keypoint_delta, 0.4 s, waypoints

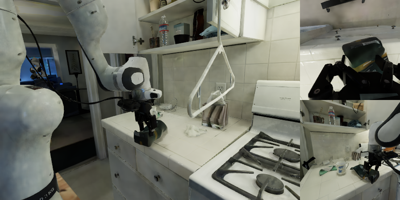R -34 305 677, 5 100 3, -57 0 82, 80. Camera 356, -1 21 98, 100 6 0

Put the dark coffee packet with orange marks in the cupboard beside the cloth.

R492499492497500504502500497
